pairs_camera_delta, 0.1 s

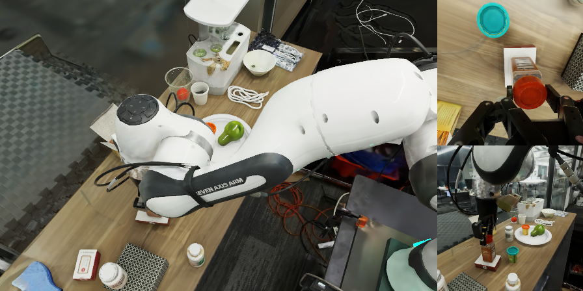R -176 128 785, -12 55 83, -14 81 -56, 44. Camera 851, 0 -56 -83

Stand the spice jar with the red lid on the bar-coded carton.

position x=-6 y=+0 z=+0 rotation rx=+0.8 ry=+0.6 rz=+0.6 grip=-40
